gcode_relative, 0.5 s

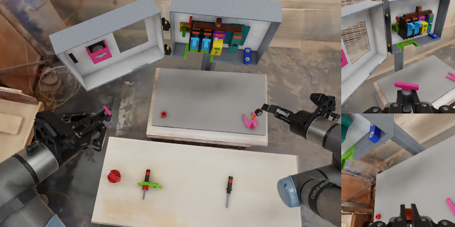R 561 -202 1014, 59 52 -62, -6 -74 -67, 11. L 450 282 1184, 72 -49 -50, -56 -83 1, 16. Camera 247 80 1769, 35 5 -94, 5 -100 -3

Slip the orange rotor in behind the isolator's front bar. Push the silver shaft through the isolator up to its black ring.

T1 G91 G1 X50.9 Y30.6 Z54.4 A24.2 B-7.4 C-25.6 S0.0
T2 G91 G1 X0.3 Y0.1 Z1.0 A0.1 B-0.1 C-0.1 S0.1
